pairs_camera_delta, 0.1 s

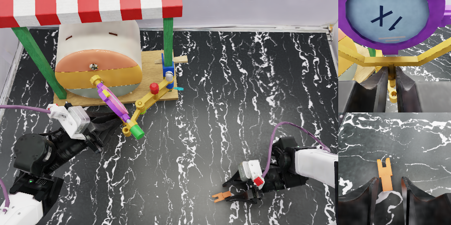R 164 216 818, -93 26 25, -14 -89 44, 36. L -122 12 698, 78 -59 20, 62 71 -34, 11. Camera 853, 0 -44 -90

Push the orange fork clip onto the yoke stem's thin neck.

R: position x=+1 y=+8 z=+5 rotation rx=-0.7 ry=+0.4 rz=+0.0 grip=+1 | L: rotation rx=-0.1 ry=+0.0 rz=+0.0 grip=-11
